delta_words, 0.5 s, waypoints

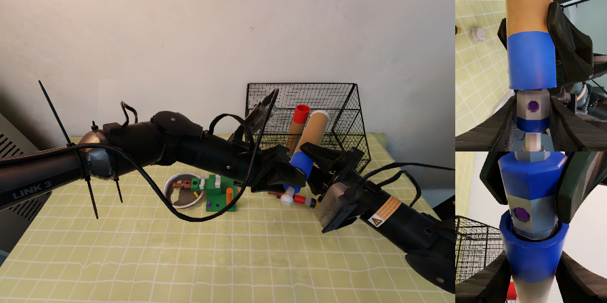R 146 286 252, -58 0 81, 0 -100 0, 40. L 105 284 192, 89 44 -9, 40 -87 -27, 27. Camera 548, -2 73 69, 100 2 0

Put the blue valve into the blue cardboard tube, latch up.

R right 0 tipaway 0 close 40 L left 3 up 1 tipleft 1 open 12
